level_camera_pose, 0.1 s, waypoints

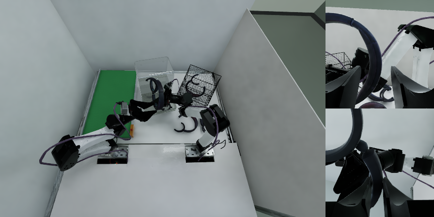R -19 661 402, -98 -22 3, -22 98 5, 14. L -30 581 314, 80 -56 23, 22 -8 -97, 42. Camera 964, 3 88 47, 100 -4 0
R495665351402478503478598505014 L492645329580444523522492403042

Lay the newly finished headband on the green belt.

R495667351402479502480598502000 L492647328580443521522495403042
